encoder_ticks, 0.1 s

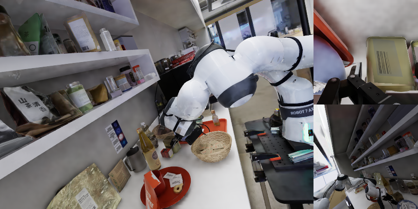R joints 55 73 -57 -117 143 154 -76, 625 -148 54, 62 -28 -73, 41 91 0, 82. Camera 236 756 552, 40 -89 -20, -88 -31 -37
2678,2883,1396,720,3678,3803,1179,82

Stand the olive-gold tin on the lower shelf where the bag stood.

2678,2882,1396,720,3678,3803,1179,77
